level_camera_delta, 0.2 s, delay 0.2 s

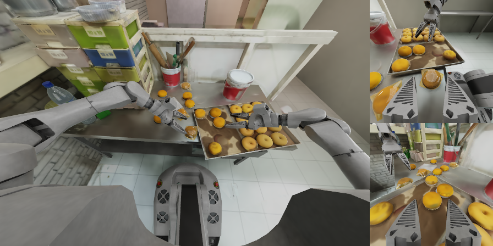R 290 530 408, -67 59 44, 55 0 83, 96. L 3 527 368, 71 71 -4, -5 0 -100, 99. Base. Head 0 54. Camera 613, 0 81 59, 100 0 0

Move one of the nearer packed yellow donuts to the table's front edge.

R500500500500500500501 L521556497500500502501 B500500500
